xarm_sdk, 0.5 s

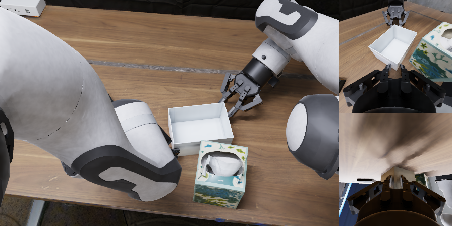R 595 -129 49, -58 57 -58, -71 -71 1, 28. L 451 19 61, 47 -48 -74, -71 -70 1, 27. Camera 88 -16 796, 54 5 -84, 10 -100 0
right.set_servo_cartesian([595.1, -129.4, 49.5, 179.0, 54.5, -45.8])
right.set_gripper_position(283)
left.set_servo_cartesian([450.9, 19.0, 60.6, 179.6, -42.3, -45.3])
left.set_gripper_position(273)

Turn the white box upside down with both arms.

right.set_servo_cartesian([594.3, -127.9, 50.8, 179.8, 54.9, -45.7])
right.set_gripper_position(244)
left.set_servo_cartesian([452.7, 18.5, 59.1, 180.0, -41.9, -45.3])
left.set_gripper_position(251)
